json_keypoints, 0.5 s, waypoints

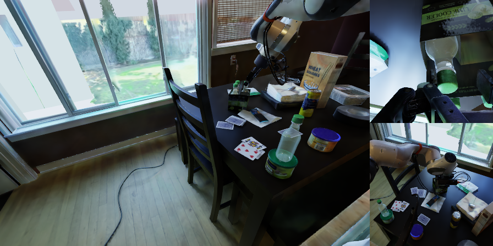R 733 -336 162, 39 22 -90, -47 88 2, 50. Camera 84 342 462, 78 -31 -54, -41 -91 -8
{"arm": {"points": [686.7, -362.9, 269.0, 749.3, -367.2, 160.9, 716.5, -305.0, 162.3]}}

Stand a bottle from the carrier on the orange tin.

{"arm": {"points": [697.2, -367.6, 262.9, 761.2, -374.0, 155.8, 729.4, -312.0, 155.7]}}
